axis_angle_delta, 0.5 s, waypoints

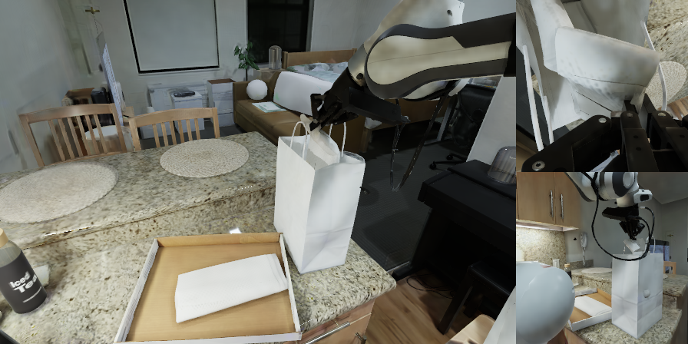R 518 -16 412, 59 13 -80, 25 91 33, 9. Camera 18 434 649, 76 -43 -49, -49 -87 0

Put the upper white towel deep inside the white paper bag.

position: -0.3 0.4 -6.1; rotation: 0.19 -0.51 0.84 1.8; gripper: 0.0
